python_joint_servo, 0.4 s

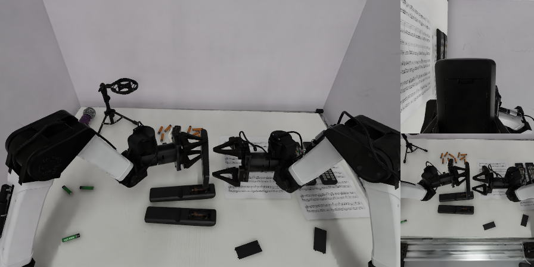R joints 30 121 51 66 -60 91, 320 -46 133, 0 100 -4, 8 4 100, 93. L joints -38 124 59 63 34 -91, 374 -3 144, 32 -95 -4, 4 -3 100, 48. Camera -176 7 670, 76 0 -65, 1 -100 2
right.servo_j([0.524, 2.110, 0.891, 1.146, -1.050, 1.580])
right.gripper.move(0.093)
left.servo_j([-0.655, 2.160, 1.036, 1.101, 0.592, -1.587])
left.gripper.move(0.048)

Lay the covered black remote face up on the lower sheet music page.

right.servo_j([0.567, 2.155, 0.960, 1.184, -0.990, 1.573])
right.gripper.move(0.094)
left.servo_j([-0.648, 2.199, 1.028, 1.177, 0.577, -1.591])
left.gripper.move(0.036)
